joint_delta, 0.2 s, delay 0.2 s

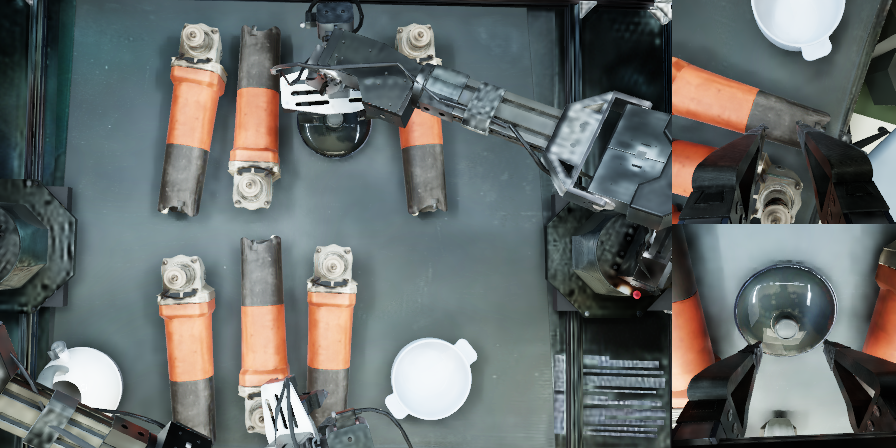R joints -26 30 -12 0 73 61, 202 -33 69, -1 -2 -100, 7 -100 2, 55. L joints -33 25 -7 27 56 -64, -218 -21 118, 15 -47 -87, -95 -31 0, 25. Camera 1 -8 852, 5 -3 -100, 1 -100 3

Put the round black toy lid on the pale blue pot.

R500513516499461497499 L500500500500500500499
